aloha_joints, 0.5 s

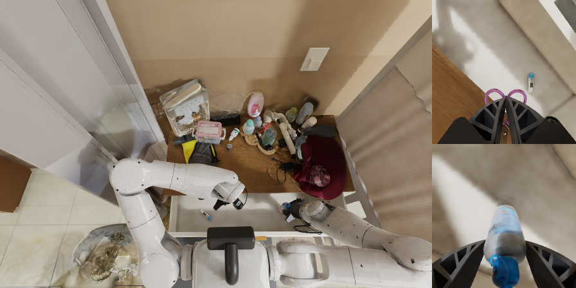R joints -84 28 31 -136 -112 -16 -2, 221 -310 -88, 26 22 -94, -67 75 -1, 46. L joints -30 -68 19 -125 -44 49 -57, 233 1 53, 1 0 -100, -74 67 -1, 9. Camera 48 26 1031, 43 2 -90, 0 -100 -2
[-0.522, -1.194, 0.327, -2.188, -0.774, 0.852, -1.002, 0.10, -1.458, 0.488, 0.539, -2.365, -1.952, -0.272, -0.034, 0.51]

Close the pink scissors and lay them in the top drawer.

[-0.493, -1.194, 0.354, -2.316, -0.905, 0.953, -0.803, 0.00, -1.489, 0.385, 0.520, -2.307, -1.995, -0.285, 0.001, 0.00]
